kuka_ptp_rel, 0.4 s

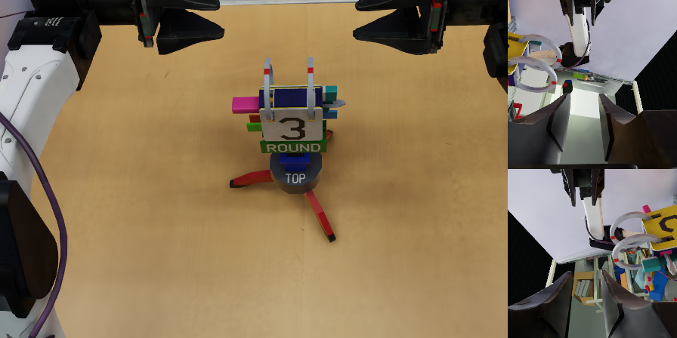R joints 10 121 100 31 -80 119, 438 -49 334, 0 100 2, -35 2 -94, 33. L joints -2 117 105 -1 88 -96, 436 123 344, 1 -100 -2, 32 -1 95, 33. Camera 2 -2 854, 43 12 -90, 6 -99 -10

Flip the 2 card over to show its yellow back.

R: PTP_REL {A1 0.06, A2 0.20, A3 0.11, A4 0.44, A5 0.05, A6 0.30}
R: GRIP(33.7)
L: GRIP(33.8)
